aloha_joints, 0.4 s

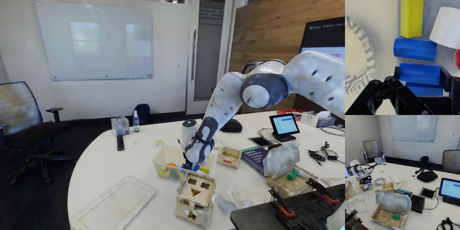R joints 41 64 -16 -95 -2 163 -19, 609 258 25, 21 -16 -96, -78 57 -26, 64. Camera -148 615 679, 89 -28 -36, -30 -96 2
[0.709, 1.119, -0.274, -1.659, -0.027, 2.851, -0.335, 0.72]

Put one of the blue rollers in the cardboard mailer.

[0.764, 0.956, -0.299, -1.793, -0.035, 2.814, -0.328, 0.27]
